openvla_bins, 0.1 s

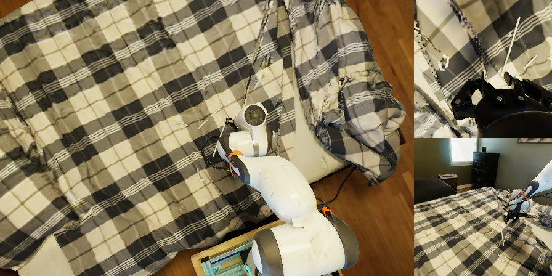R 146 -58 1123, -3 5 100, -98 -17 -2, 56. Camera 1192, 0 -4 -100

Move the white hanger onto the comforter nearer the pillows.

115 136 130 128 128 134 168
